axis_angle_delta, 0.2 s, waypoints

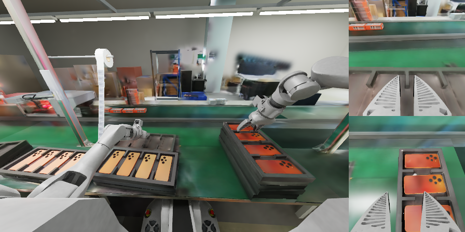R 300 -405 283, 48 -2 -88, -5 -100 0, 86. L 493 273 110, 77 -9 -63, -11 -99 0, 36. Base. Camera -239 26 654, 89 1 -45, 0 -100 -1

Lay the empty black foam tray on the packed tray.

right position: 0.0 0.0 0.0; gripper: 8.7
left position: 0.1 0.0 0.1; rotation: 0.45 -0.87 0.22 0.1; gripper: 3.6
base: 0.0 0.0 0.0
